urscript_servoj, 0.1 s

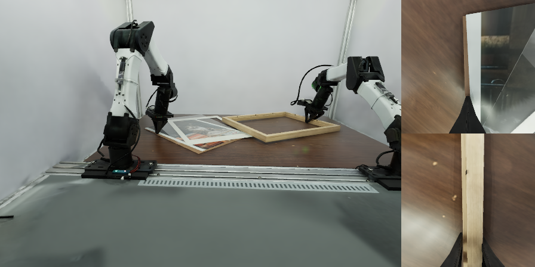R joints -1 152 139 -60 -11 -28, 573 -381 14, 28 17 -94, 47 -88 -3, 26. L joints -10 110 70 -51 -13 -53, 334 379 17, 1 22 -98, 69 -71 -15, 0. Camera -560 130 303, 95 6 -31, 6 -100 0
servoj([-0.0228, 2.6594, 2.4189, -1.0529, -0.1863, -0.4807]) # right
rq_move(185) # right
servoj([-0.1780, 1.9228, 1.2249, -0.8943, -0.2237, -0.9307]) # left
rq_move(255) # left

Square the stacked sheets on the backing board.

servoj([-0.0896, 2.5564, 2.3068, -1.0100, -0.2042, -0.4670]) # right
rq_move(222) # right
servoj([-0.1562, 1.9310, 1.2167, -0.9402, -0.2785, -0.9131]) # left
